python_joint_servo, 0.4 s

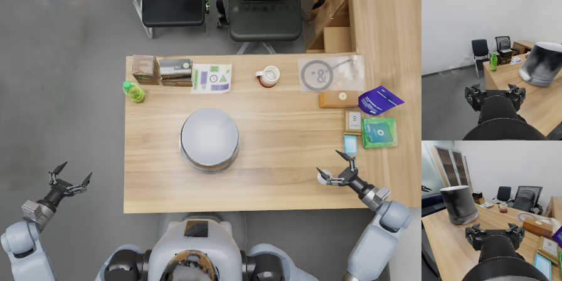R joints -108 38 90 91 43 -14 -76, 339 -498 980, 67 60 -43, 65 -76 -5, 103. L joints 130 -51 -110 -121 -52 34 52, 302 455 1011, 76 -32 -57, -39 -92 0, 103. Camera 284 -42 2089, 11 0 -99, 0 -100 0
right.servo_j([-1.884, 0.665, 1.577, 1.593, 0.745, -0.241, -1.327])
right.gripper.move(0.103)
left.servo_j([2.272, -0.886, -1.920, -2.112, -0.910, 0.585, 0.902])
left.gripper.move(0.103)

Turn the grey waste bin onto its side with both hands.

right.servo_j([-1.645, 0.620, 1.211, 1.547, 0.841, -0.047, -1.331])
